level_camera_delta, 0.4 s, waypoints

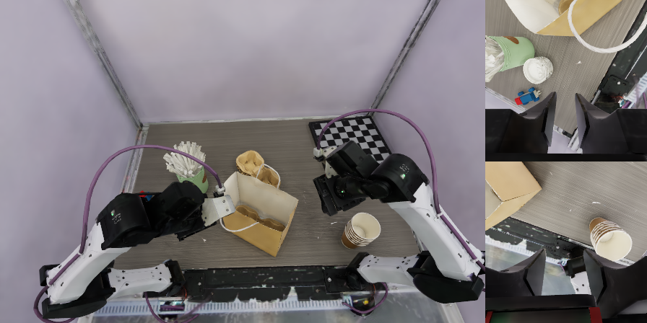R 230 646 292, -17 92 36, 91 0 42, 51. L -140 630 247, 37 83 42, 36 29 -89, 26. Camera 940, -2 83 56, 100 3 0

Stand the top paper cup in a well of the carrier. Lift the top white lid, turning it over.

R545521499498522502503 L494507503492477493499
